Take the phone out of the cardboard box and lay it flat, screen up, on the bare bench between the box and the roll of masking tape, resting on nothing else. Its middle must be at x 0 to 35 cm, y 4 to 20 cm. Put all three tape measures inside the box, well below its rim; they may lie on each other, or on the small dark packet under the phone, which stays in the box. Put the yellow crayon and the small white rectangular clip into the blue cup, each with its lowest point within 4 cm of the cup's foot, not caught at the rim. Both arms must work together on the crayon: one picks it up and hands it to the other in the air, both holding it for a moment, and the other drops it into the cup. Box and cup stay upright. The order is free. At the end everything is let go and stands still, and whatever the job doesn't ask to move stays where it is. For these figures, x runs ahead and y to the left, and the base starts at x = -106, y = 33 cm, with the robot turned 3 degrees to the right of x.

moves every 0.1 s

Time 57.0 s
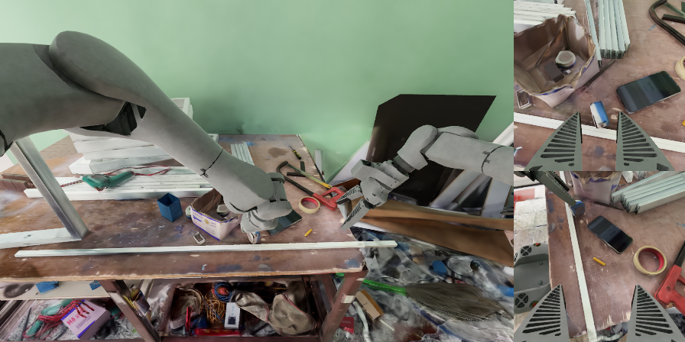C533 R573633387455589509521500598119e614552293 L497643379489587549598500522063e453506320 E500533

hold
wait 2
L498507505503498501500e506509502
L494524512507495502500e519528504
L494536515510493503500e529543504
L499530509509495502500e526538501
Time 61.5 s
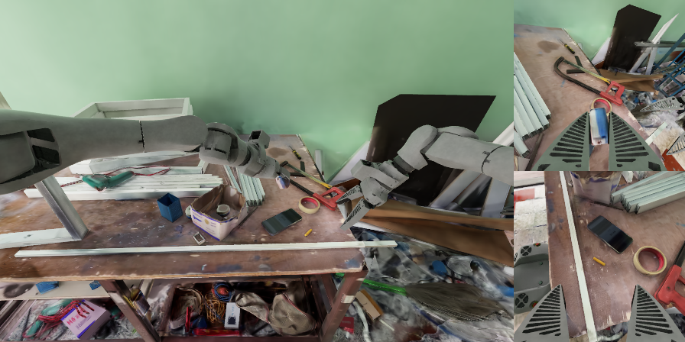C533 R573633387455589509521500598119e614552293 L520607407553565554583472452032e410521312 E500533

L418531509499502511490e468514479
L416532504497501511490e472511479
L419532499496500510490e476509480
L425529497496499510490e479507482
L436524495496498508490e484505485
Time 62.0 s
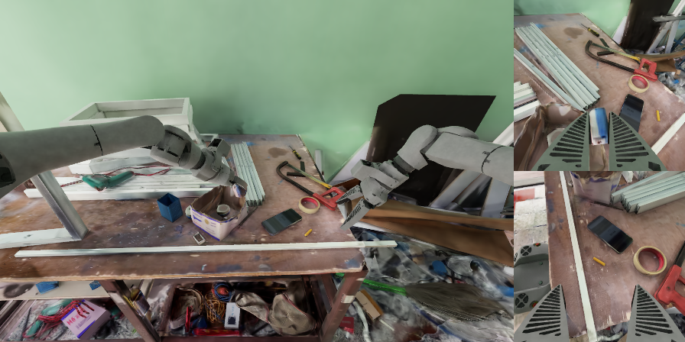C533 R573633387455589509521500598119e614552293 L482620408542576550586485451032e397525303 E500533

L452519494496498506490e489504489
L470511496498499504490e493502493
L488506498e497501497
L497502499
hold
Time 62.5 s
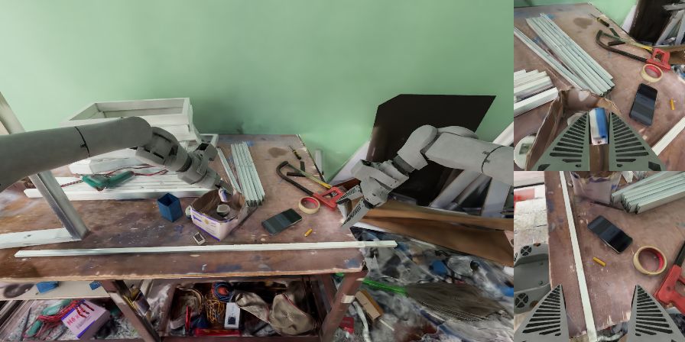C533 R573633387455589509521500598119e614552293 L471623407537579549587488453032e395527301 E500533

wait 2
L502517505500499499490e505508506
L507552514e517524516
L512579516e528538523
L514570507499501500490e526535518
L510535500e514518509
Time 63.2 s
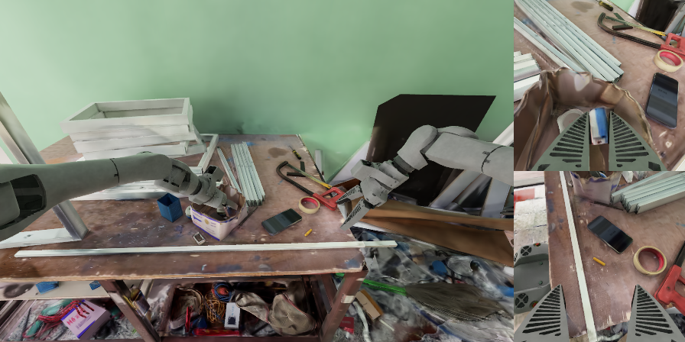C532 R573633387455589509521500598119e614552293 L474649411537579548587488453032e402537307 E500533

L504509500
L501499502
L500499502
L500499502
L500499502
hold
L500499501500500500514
L500499501500500500512
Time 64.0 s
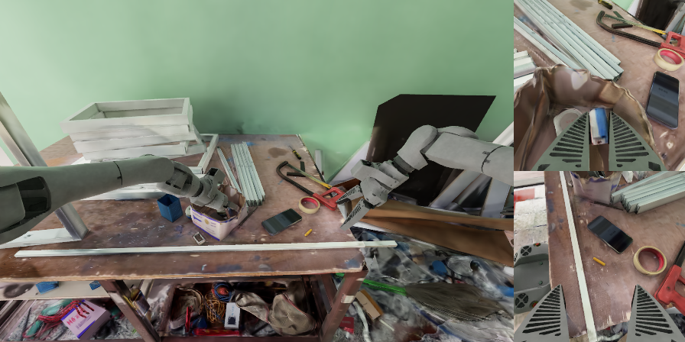C532 R573633387455589509521500598119e614552293 L475650411538579548587488453036e403538307 E500533

L500500500500500500511
hold
hold
hold
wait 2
L497482499e494491496
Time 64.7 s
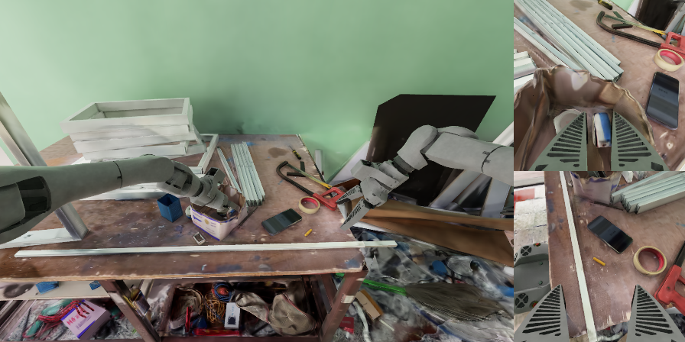C532 R573633387455589509521500598119e614552293 L475649411538579548587487452042e402537307 E500533

L491443494500499500500e480472487
L486412488e471458477
L486422487501501501500e475464477
L490462493e488483488
L495491498
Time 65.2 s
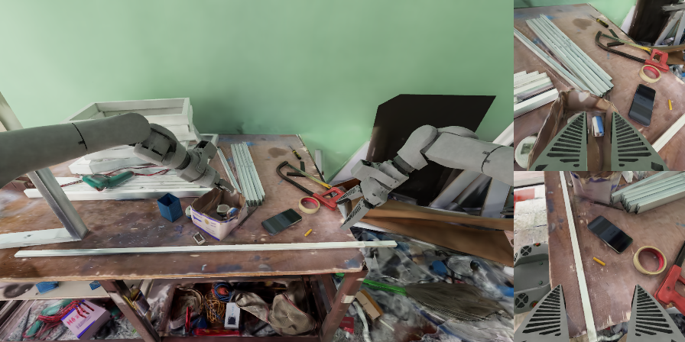C532 R573633387455589509521500598119e614552293 L471622407538579548587488452042e394525300 E500533

hold
hold
hold
L500499501e500500500
L500497506502500500500e500500500
L500494513504501500500e501500501
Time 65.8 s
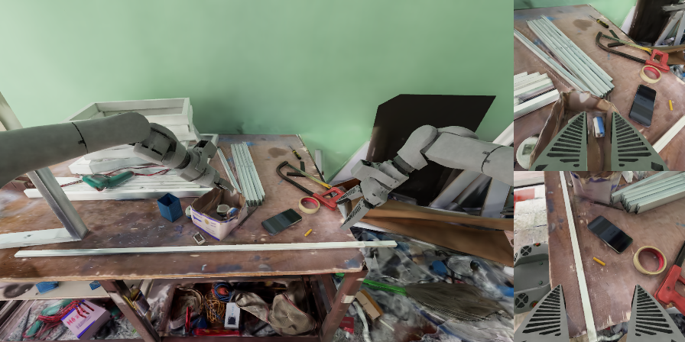C532 R573633387455589509521500598119e614552293 L471621408538578549587489452042e394525300 E500533

L500491520507503500500e502500502
L501487525509505500500e503500503
L502485528510506501500e504499504
L503483529511507502500e505499505
L504481528512510503500e505499505
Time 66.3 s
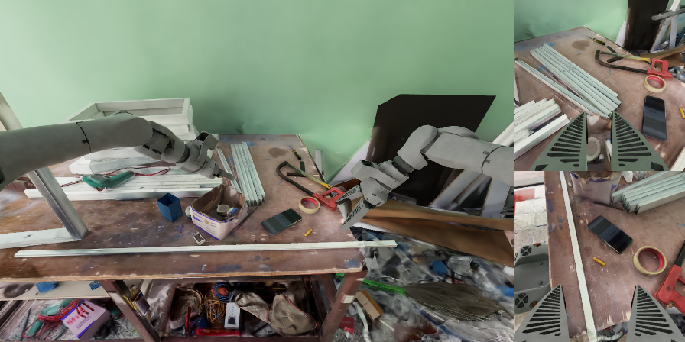C532 R573633387455589509521500598119e614552293 L471614421541571558581500442042e396525302 E500533

L505481526512512504500e506499506
L506482523512513506500e507499506
L507484519511515508500e507499507
L508488513510517509500e507499507
L506494507509519511500e507499506
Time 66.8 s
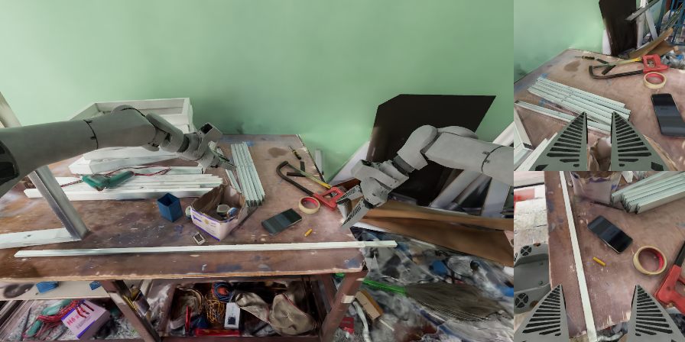C532 R573633387455589509521500598119e614552293 L473608430548565559561523424042e399525305 E500533

L503500501508520513500e507498506
L499506496506520515500e507498506
L494511491504520518500e507498506
L488518487502520519500e507498506
L481523484500519520500e507498506
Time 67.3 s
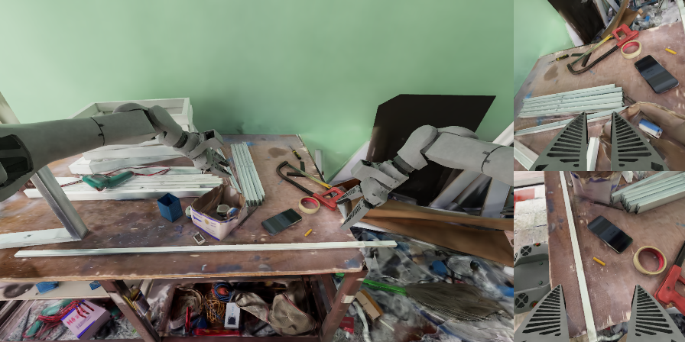C532 R573633387455589509521500598119e614552293 L469614426545576547520542412042e403524308 E500533

L472524483499517522500e507498505
L466524482497516522500e507498505
L461523481496514522500e507498505
L457521482495512521500e506498504
L457516484495510520500e506498504
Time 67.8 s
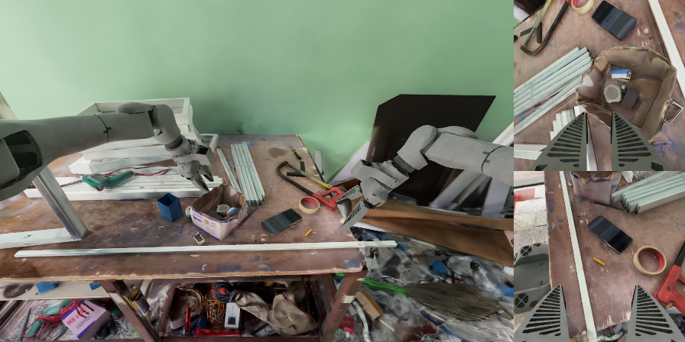C532 R573633387455589509521500598119e614552293 L448626416521592532481536409042e406523310 E500533

L457513486495508518500e506499504
L462509487495507516500e505499503
L467506490496505513500e504499503
L476503492497504510500e503499502
L485501495498502506500e502500501
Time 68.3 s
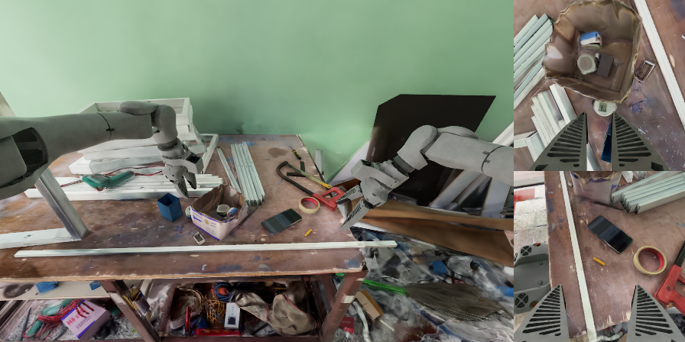C532 R573633387455589509521500598119e614552293 L432630411502597525466524409042e407522311 E500533

L493501498e501500501
L497500500
L499500500
hold
hold
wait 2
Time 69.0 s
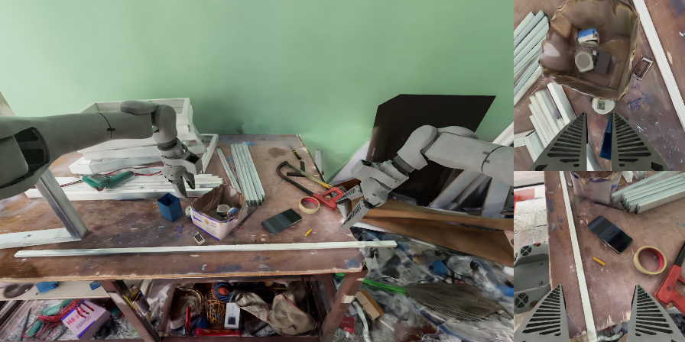C532 R573633387455589509521500598119e614552293 L431630411501597524465523409042e408522311 E500533

L499500499500500500540
L499500500500500500540
L500500500500500500534
L500500500500500500515
L500500500500500500507
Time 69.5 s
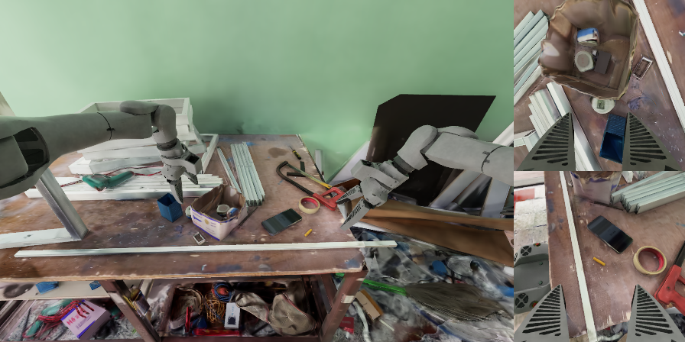C532 R573633387455589509521500598119e614552293 L431630411501597524465523409091e408523312 E500533

hold
hold
L500504501e502502502
L500513505e508506505
L500525510e517512510
L501536512e524518514
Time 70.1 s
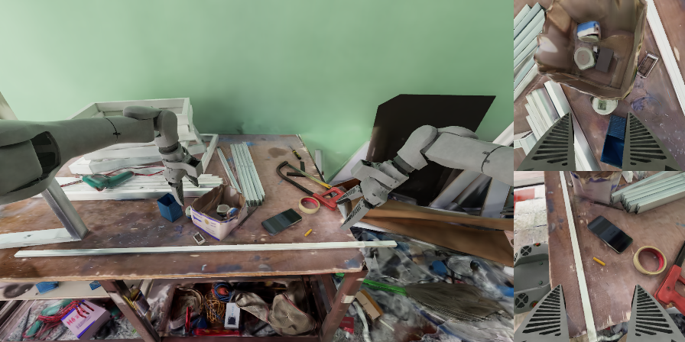C532 R573633387455589509521500598119e614552293 L430636414501597524465523409091e412525314 E500533

L502543511e530522515
L503547508e533524514
L504545504e533525512
L505540500e530522508
L504532498e524518505
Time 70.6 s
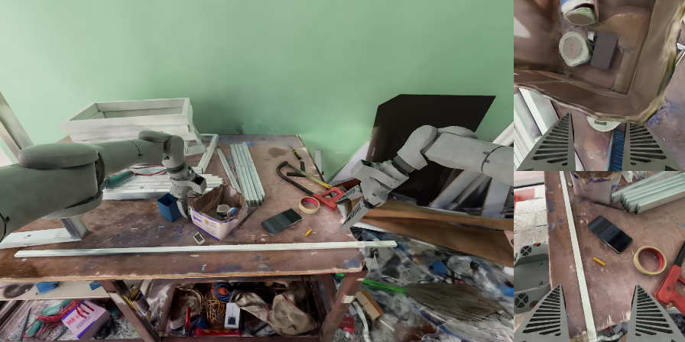C532 R573633387455589509521500598119e614552293 L430655417500597524465523409091e426535319 E500533

L504520498e516512503
L503509499e507506501
L503502500
L502501500
hold
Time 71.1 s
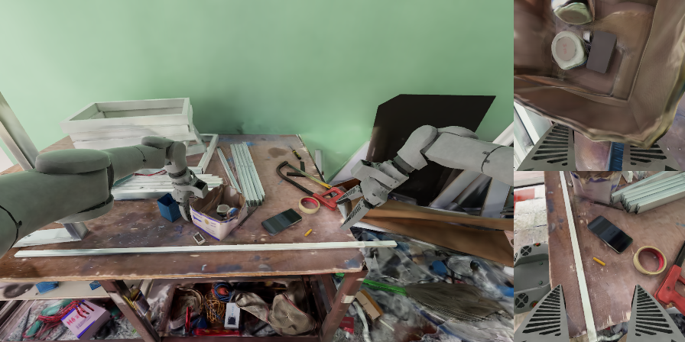C532 R573633387455589509521500598119e614552293 L431659416501597524465523409091e429538320 E500533

hold
L500500501500500500460
L500500501500500500460
L501500500500500500460
L501500500500500500460
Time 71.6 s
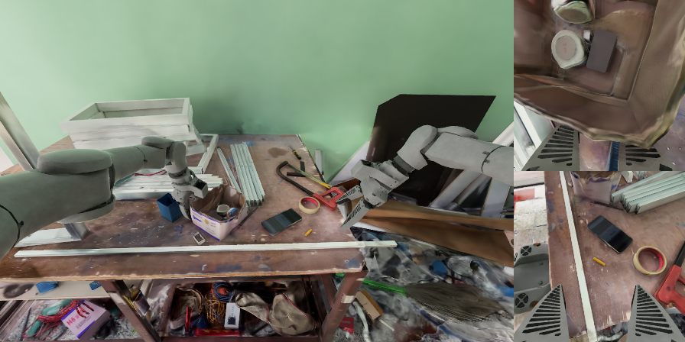C532 R573633387455589509521500598119e614552293 L431659417501597524465523409072e429538320 E500533

L501500500500500500460
L500500500500500500460
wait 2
L500496501e497498500
L499484504e490491499
L498470504501500500490e481482497
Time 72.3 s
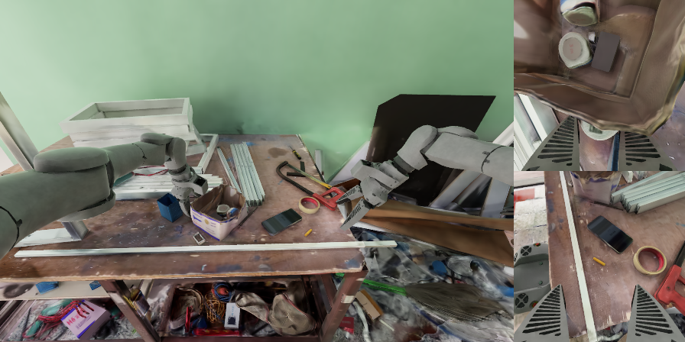C532 R573633387455589509521500598119e614552293 L431655417501597524465523409072e427536319 E500533

L497460502e472472494
L494446503e468467490
L496444497e467466487
L497449489e468468484
L497455485e471472483
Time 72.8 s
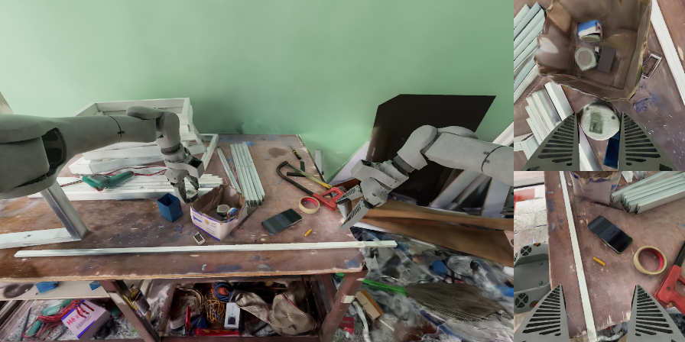C532 R573633387455589509521500598119e614552293 L431633413501597524464523409072e413522315 E500533

L497464485500499500490e478478485
L498477490e488487491
L499489496e495495496
L499497499
hold
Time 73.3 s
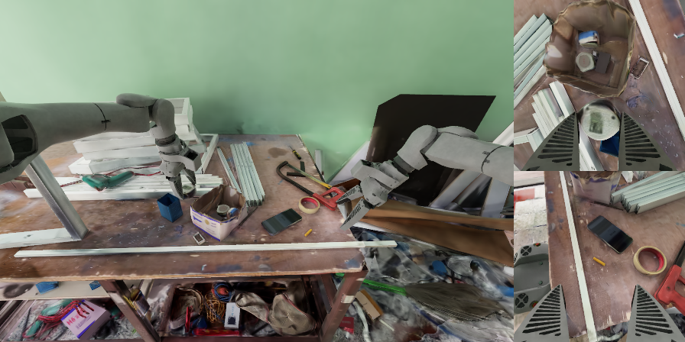C532 R573633387455589509521500598119e614552293 L431626410501597524465523409072e408517311 E500533

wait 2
L503499500500499500490e502501501
L511500501499495498490e504504503
L523501501498491495490e507509505
L532504498497487493490e508513506
L537508492496485492490e509516506
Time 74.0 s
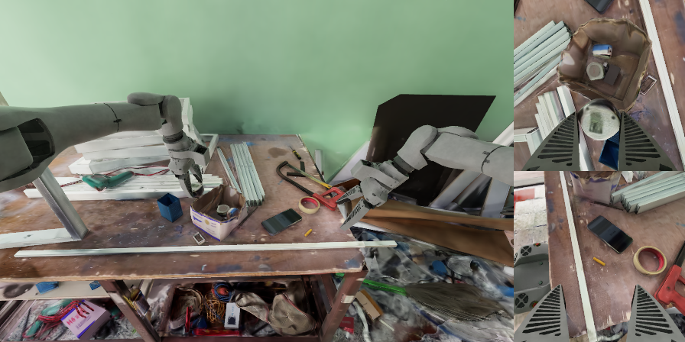C532 R573633387455589509521500598119e614552293 L440624411505597523480523405072e410520313 E500533

L540509487494484492490e509518506
L538509485493485491490e509517506
L531510485494489493490e507515504
L520507488496493495490e504510502
L509505494498497498490e502504501
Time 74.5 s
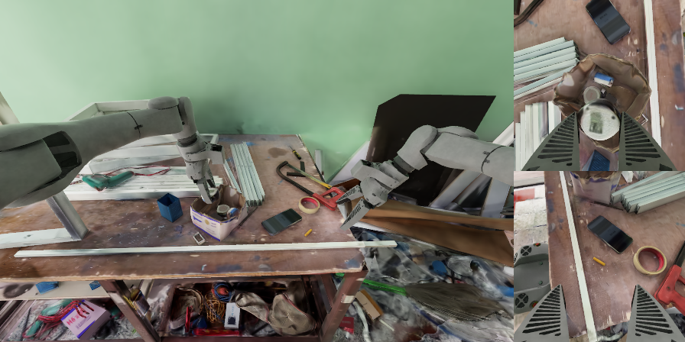C532 R573633387455589509521500598119e614552293 L455627405512598517502516401072e413527315 E500533

L502502498
hold
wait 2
L501520502e506509503
L503558504e515526506
L505570500e518532506
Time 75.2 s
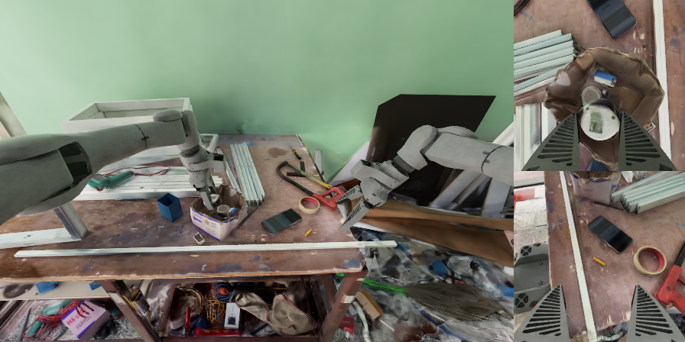C532 R573633387455589509521500598119e614552293 L455640407512598517503517401072e416531316 E500533

L505543495e511520503
L503513497
hold
hold
hold
hold
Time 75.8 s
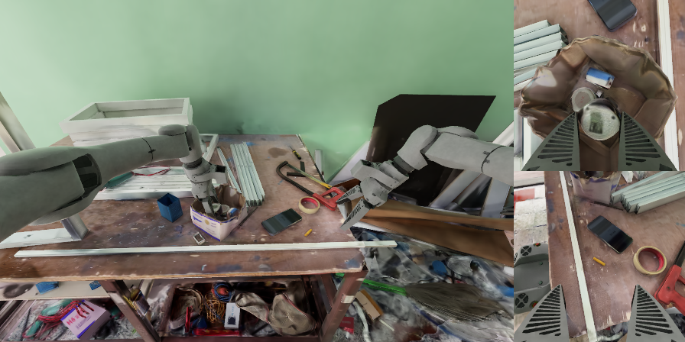C532 R573633387455589509521500598119e614552293 L456647406512598516503516401072e418536316 E500533

R500500500500500500460 L501500500500501500514
R500500500500500500460 L501499500500500500512
R500500500500500500460 L500499500500500500511
R500500500500500500460
R500499500500500500464
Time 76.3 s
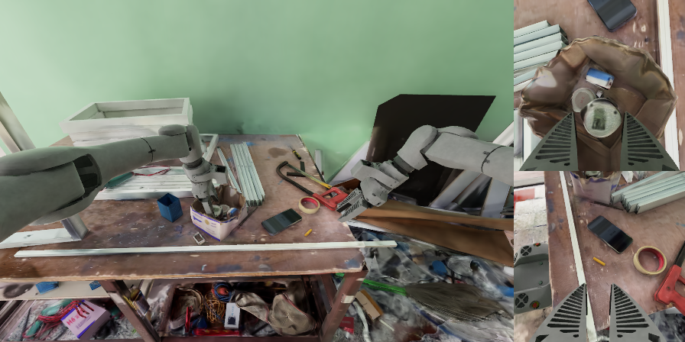C532 R573633387455589509521500598035e614552293 L456647406513598516503516401082e418535316 E500533

R500499500500500500488
R500500500
R500500500
L500476501e495486499
L498434499e486462496
L495422498e483456493
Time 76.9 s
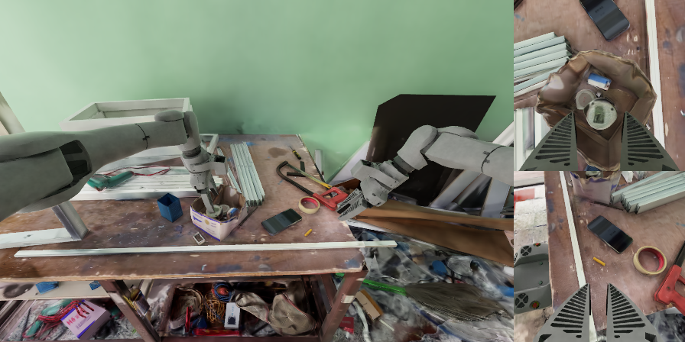C532 R573633387455589509521500598028e614552293 L456633405513598515502515401082e416529316 E500533

L495451502e489473494
L496486501
L498500499
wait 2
L499501498
hold
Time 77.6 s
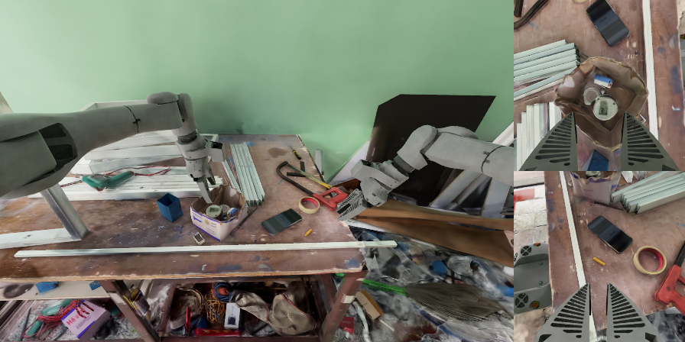C532 R573633387455589509521500598028e614552294 L455625405513598516502516401082e413523315 E500533

hold
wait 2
R496504501501497498500e498500503
R485515503501491496500e489502512
R470527506502482492500e476503524
R459533509504474488500e464502533
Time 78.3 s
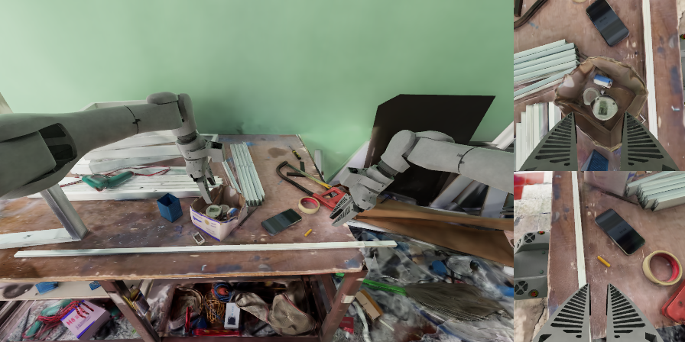C532 R566642387462592503504499600028e608553299 L455625405513598516502516401082e413523315 E500533

R456532511505468484500e456499537
R460526512506465481500e450495536
R467516516507465481500e450491532
R477507518507467482500e454489526
R485498518506474484500e462489519
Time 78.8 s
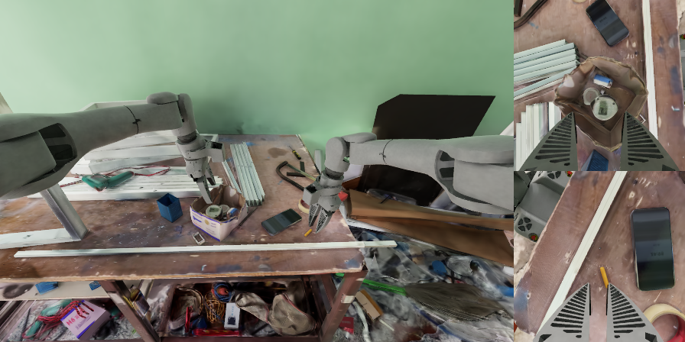C532 R553654392495600498449499586028e587551314 L455625405513598516502516401082e413523315 E500533

R490495514504484490500e475492511
R494496508502493496500e489497505
R499498504
hold
hold
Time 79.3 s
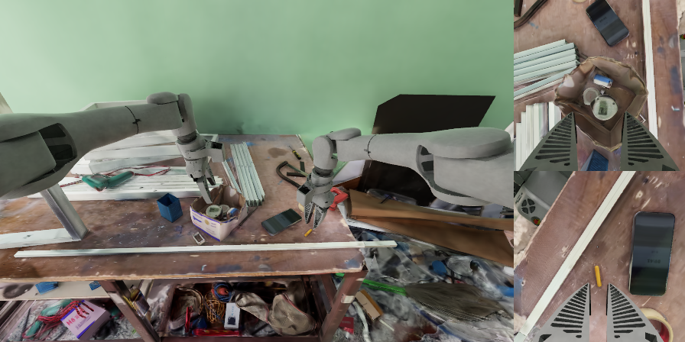C532 R551653394501600500440501580028e580550316 L455625405513598516502516401082e413523315 E500533

hold
R499507502e495505500
R499521503e485515499
R499526500e483518498
R499517497e491511498
R499507498
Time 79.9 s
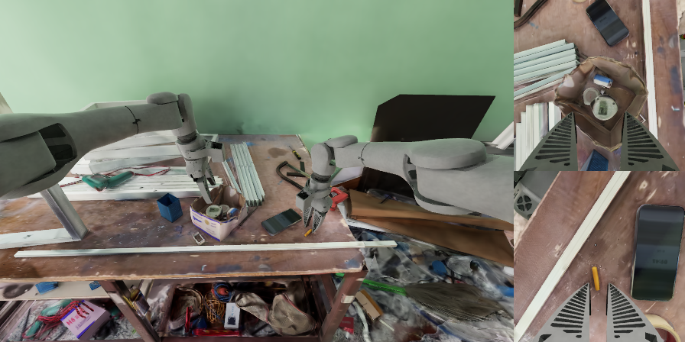C532 R551659395501600501440500580028e576554316 L455625405513598516502516401082e413523315 E500533

R499503499
R500503498
R500503498
R500503498
R500502499
hold
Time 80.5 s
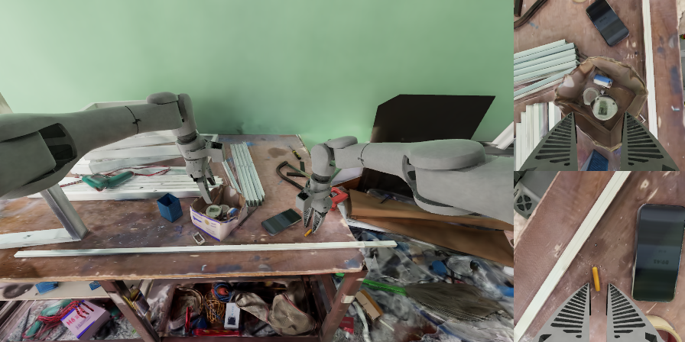C532 R552660395501600501440500580028e576554316 L455625405513598516502516401082e413523315 E500533

hold
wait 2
R499502499500499501500
R499504499
R501504499
R501504500
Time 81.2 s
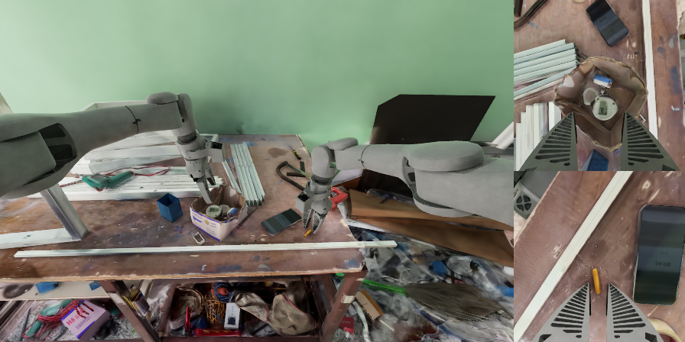C532 R551661395500600500439500580028e576555316 L455625405513598516502516401082e413523315 E500533

R500503501500499500472
R500502500500499500472
R500500500500500500492
R501500500500500499495
R501494500500500499495
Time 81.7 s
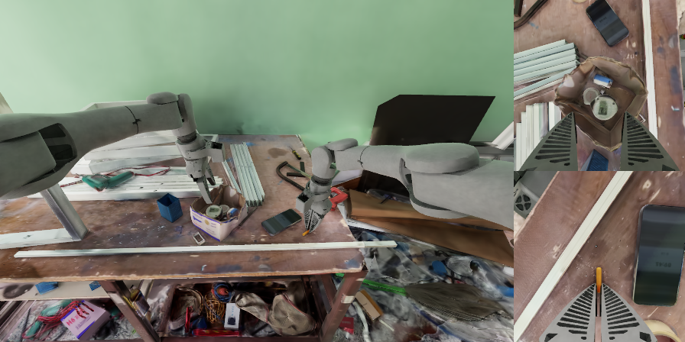C532 R553661393500600500440500580006e576555314 L457624404513598516501516401082e415523314 E500533

R501488500500500500495e510484504
R503483502e511480504
R501480508
R500488506
R502496503
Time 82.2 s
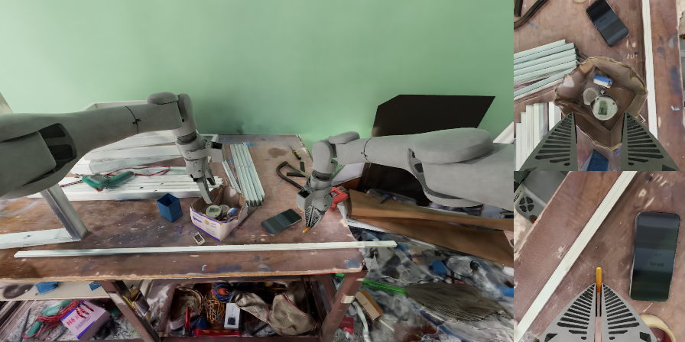C532 R553657393500600500439500580006e580549315 L457624404513598516501516401082e415523314 E500533

R502498502
R502498501
R501498501
R502498502
R501498501
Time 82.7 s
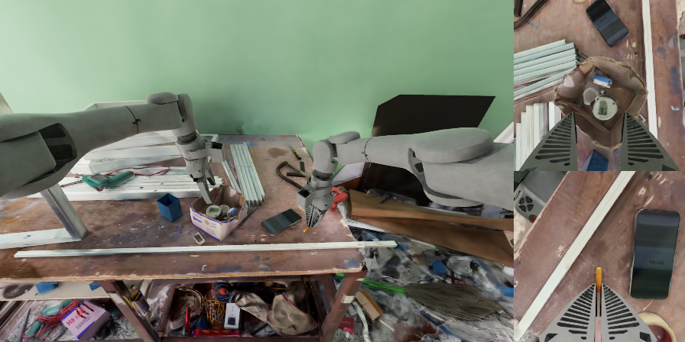C532 R553656393500600501440500580006e580549315 L457624404513598516501516401082e415523314 E500533

hold
hold
hold
hold
R499500500500501501495e501500500
R493499498500504503495e506499499
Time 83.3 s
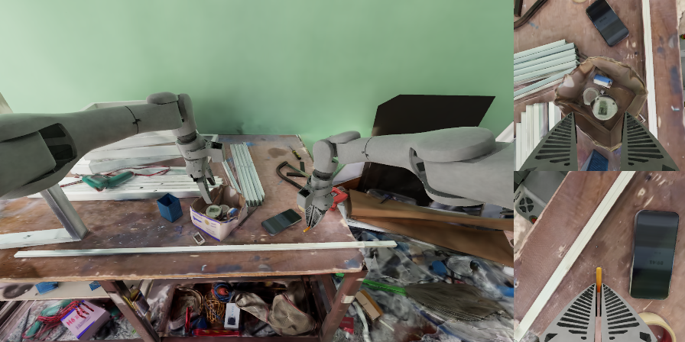C532 R553656393499600500441499581006e582549315 L457624404513598516501516401082e415523314 E500533

R485497496499508507495e513498497
R478493494499512512495e519497495
R475488494499515514495e526495492
R475482491498518515495e530494490
R475475490497519515495e533494487
